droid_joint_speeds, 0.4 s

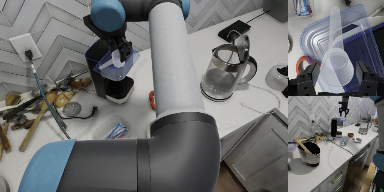R joints -206 -63 61 -89 -89 230, 682 -176 308, 3 1 -100, 97 24 3, 52. Camera 150 4 819, 51 -28 -81, -47 -88 1

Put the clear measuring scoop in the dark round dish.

[0.00, 0.00, 0.01, 0.00, 0.00, -0.01, 0.98]
